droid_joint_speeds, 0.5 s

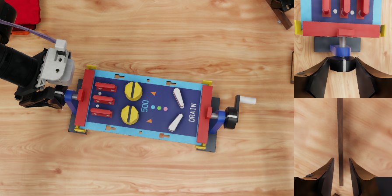R joints -5 145 132 -50 -16 -30, 572 -322 50, 46 24 -86, 48 -87 1, 28. L joints -5 110 86 -76 45 94, 317 183 110, -19 -68 -70, -98 13 13, 46. Camera 148 -1 755, 24 0 -97, 0 -100 0

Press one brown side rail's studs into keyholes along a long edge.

[0.00, -0.01, -0.02, 0.01, 0.00, 0.00, 0.68, 0.00, 0.00, 0.00, 0.00, 0.00, 0.00, 1.00]
